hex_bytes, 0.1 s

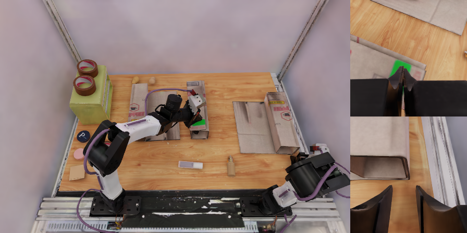R 531 910 377, 5 35 93, 100 2 -6, 34. L 98 803 523, 85 39 35, 39 -2 -92, 0. Camera 951, -2 83 55, 100 2 0

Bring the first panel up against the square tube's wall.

83F85585A7BA8177EB9E7800800800800800800FFF
